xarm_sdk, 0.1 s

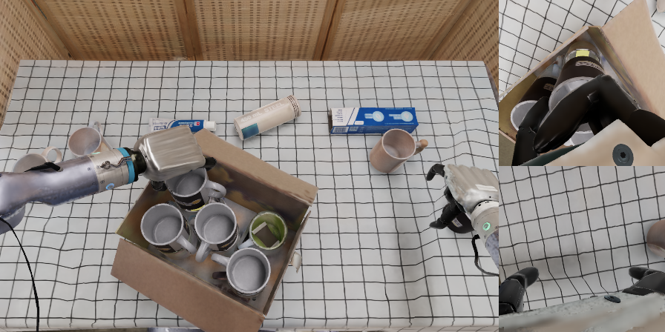R 419 -379 186, -5 26 -96, 98 -15 -9, 90, tips -4 76 137, -10 152 142, -22 76 95, -35 84 77, -53 81 72. L 448 111 227, -8 -3 -100, 46 -89 -1, 78, tips -2 76 133, 10 145 140, 20 79 90, 36 82 80, 49 81 62. Camera 220 -11 864, 37 0 -93, 2 -100 1
right.set_servo_cartesian([419.5, -379.2, 185.7, -174.5, -14.4, 79.9])
right.set_gripper_position(784)
right.move_thumb(-4.2, 75.8, 136.7)
right.move_index(-9.9, 151.9, 142.2)
right.move_middle(-22.2, 76.1, 95.0)
right.move_ring(-35.0, 83.8, 76.6)
right.move_little(-53.1, 80.9, 72.4)
left.set_servo_cartesian([448.4, 111.1, 227.2, -179.5, 5.2, 27.2])
left.set_gripper_position(686)
left.move_thumb(-1.9, 76.2, 132.9)
left.move_index(9.9, 144.9, 139.7)
left.move_middle(19.9, 79.1, 90.3)
left.move_ring(35.8, 82.0, 79.6)
left.move_little(48.6, 81.1, 61.8)

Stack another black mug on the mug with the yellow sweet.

right.set_servo_cartesian([425.2, -444.7, 165.8, -172.5, -15.4, 67.4])
right.set_gripper_position(841)
right.move_thumb(-4.2, 75.9, 136.7)
right.move_index(-9.9, 151.7, 142.2)
left.set_servo_cartesian([450.7, 111.0, 210.8, -179.9, 4.8, 26.9])
left.set_gripper_position(294)
left.move_thumb(-1.9, 76.2, 133.0)
left.move_index(10.0, 144.5, 139.8)
left.move_middle(19.9, 79.1, 90.2)
